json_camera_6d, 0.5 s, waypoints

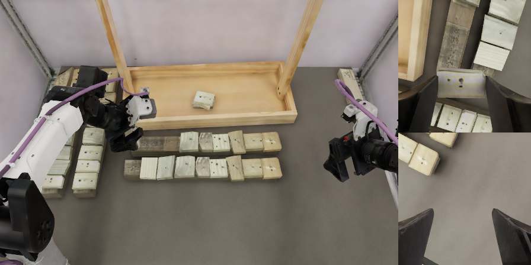R 346 59 748, -34 -15 93, 87 -43 25, 80. L -179 9 832, 57 23 78, 26 86 -44, 65. Camera 875, -1 -51 -86
{"right": {"position": [0.346, 0.059, 0.748], "rotation": [-0.365, -0.889, -0.278, 0.866, -0.434, 0.250], "gripper": 0.080}, "left": {"position": [-0.179, 0.009, 0.832], "rotation": [0.778, -0.458, -0.431, 0.258, 0.858, -0.445], "gripper": 0.065}}

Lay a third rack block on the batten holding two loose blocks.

{"right": {"position": [0.346, 0.059, 0.748], "rotation": [-0.365, -0.889, -0.279, 0.866, -0.434, 0.250], "gripper": 0.080}, "left": {"position": [-0.197, 0.070, 0.846], "rotation": [0.788, -0.328, -0.520, 0.015, 0.856, -0.517], "gripper": 0.024}}
